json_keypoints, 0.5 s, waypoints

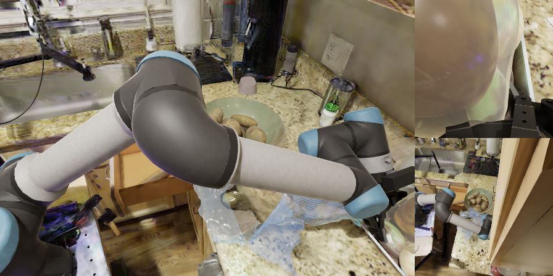R 768 -351 36, -13 -69 -71, -98 18 1, 38. Camera 259 -353 606, 36 62 -70, 86 -50 0
{"arm": {"points": [783.5, -267.3, 120.6, 796.7, -355.7, 35.5, 739.6, -345.5, 35.8]}}

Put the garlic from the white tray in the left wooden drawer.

{"arm": {"points": [779.9, -220.8, 227.2, 775.1, -306.1, 142.3, 755.4, -302.6, 142.3]}}
